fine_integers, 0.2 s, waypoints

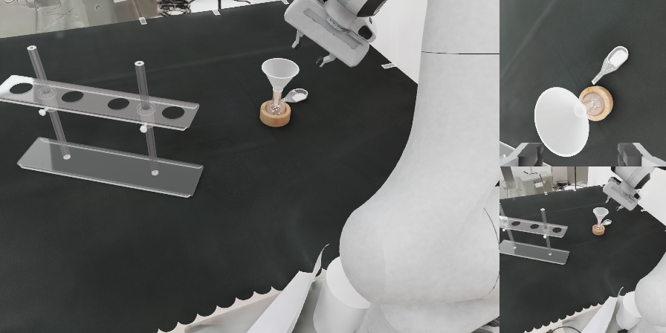R 639 -129 201, 22 43 -88, -45 -75 -48, 55. Camera -184 309 719, 67 -25 -70, -31 -95 4
63872,-12923,20136,-25528,6925,-1434,5523

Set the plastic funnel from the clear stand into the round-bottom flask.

done
